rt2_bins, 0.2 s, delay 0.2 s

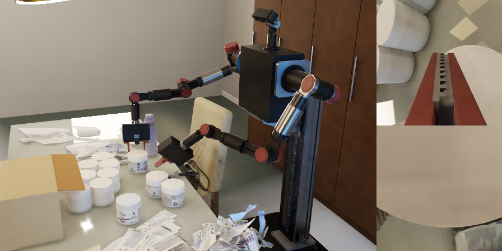R 572 -319 69, 7 26 -96, 99 -11 4, 70. L 540 -24 134, 62 -44 -65, -75 -10 -65, 0. Camera 985 1617 941, -32 -88 -34, -94 34 0

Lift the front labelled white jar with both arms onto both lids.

0 125 147 126 140 128 128 0 127 108 104 138 115 113 255
